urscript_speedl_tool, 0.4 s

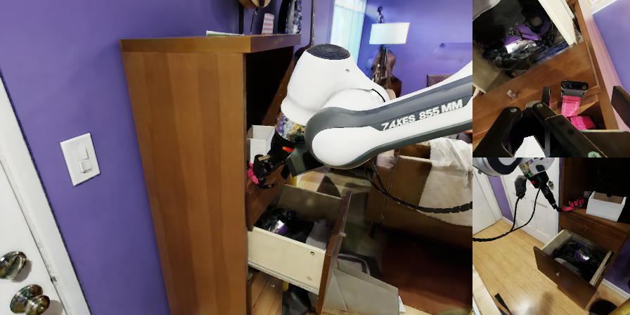R 86 343 603, -19 91 37, -89 0 -45, 66. Camera 388, -1 42 91, 100 2 0

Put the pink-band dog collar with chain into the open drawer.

speedl(in_tool([0.000, 0.002, 0.001, 0.00, -0.01, 0.01]), a=5)
rq_move(63)
